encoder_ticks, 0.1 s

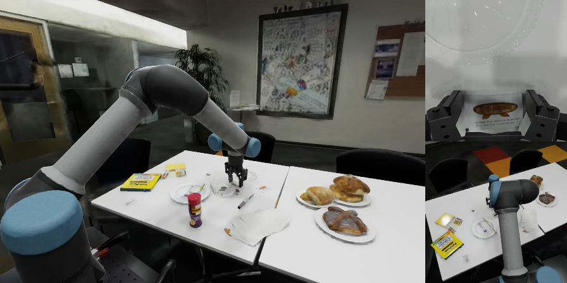R joints -191 -39 77 -129 -90 6, 751 -4 15, 0 0 -100, -29 -96 0, 61. Camera -94 -457 527, 78 55 -29, 56 -83 -3
-120,1609,2927,583,1024,2117,61

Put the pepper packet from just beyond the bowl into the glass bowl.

-118,1613,2928,579,1024,2115,62
